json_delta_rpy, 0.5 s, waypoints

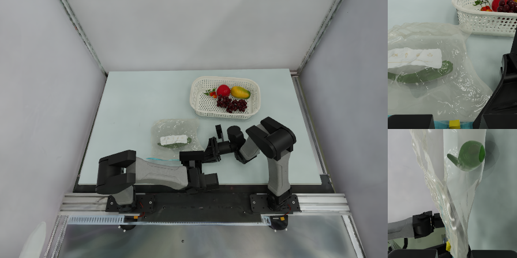R 171 2 58, -12 98 -19, 0 -19 -98, 5. L 156 38 61, 86 5 -51, 4 -100 -2, 12. Camera -177 1 955, 50 3 -87, 0 -100 -3

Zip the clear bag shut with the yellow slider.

{"right": {"position": {"x": 1.3, "y": -0.6, "z": -2.4}, "rotation": {"roll": -0.1, "pitch": 0.3, "yaw": -0.1}, "grip": 0.24}, "left": {"position": {"x": 1.6, "y": 0.9, "z": 1.6}, "rotation": {"roll": -0.1, "pitch": -0.7, "yaw": -0.1}, "grip": 0.04}}
